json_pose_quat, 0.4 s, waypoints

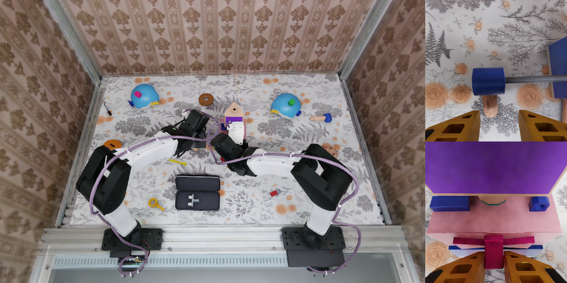R 342 -49 80, 79 -1 -62, -1 -100 0, 14. L 352 94 96, 55 -9 -83, -5 -100 7, 29. Camera -154 6 958, 49 2 -87, 0 -100 -3
{"right": {"position": [0.342, -0.049, 0.080], "rotation": [0.001, 0.900, -0.007, 0.437], "gripper": 0.014}, "left": {"position": [0.352, 0.094, 0.096], "rotation": [0.041, 0.956, -0.015, 0.290], "gripper": 0.029}}

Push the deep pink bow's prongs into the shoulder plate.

{"right": {"rotation": [0.001, 0.900, -0.007, 0.436], "gripper": 0.000}, "left": {"position": [0.337, 0.114, 0.103], "rotation": [0.149, 0.956, -0.023, 0.251], "gripper": 0.028}}
